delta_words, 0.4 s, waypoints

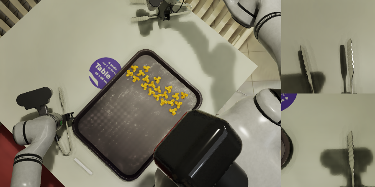R 72 986 484, -21 98 0, -17 -3 99, 3. L -266 990 103, -3 98 20, 98 -1 22, 3. Camera 1017, 0 98 18, 100 0 0

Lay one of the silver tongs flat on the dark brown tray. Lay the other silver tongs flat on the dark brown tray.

R right 3 up 41 away 2 tipaway 0 close 3 L left 6 up 43 near 1 tipleft 1 close 3
